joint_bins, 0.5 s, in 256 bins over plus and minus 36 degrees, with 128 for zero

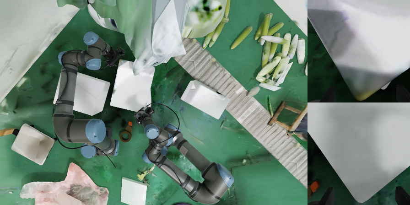R joints -35 -43 -151 -57 86 13, 270 -134 400, 26 22 -94, 65 -76 0, 87. L joints -90 -122 -76 -87 71 139, 628 31 395, -28 -34 -90, -70 71 -5, 87. Camera 452 -213 1565, -10 0 -99, 1 -100 0

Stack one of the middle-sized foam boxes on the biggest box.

127 122 120 142 128 127 220 128 126 122 136 128 127 222
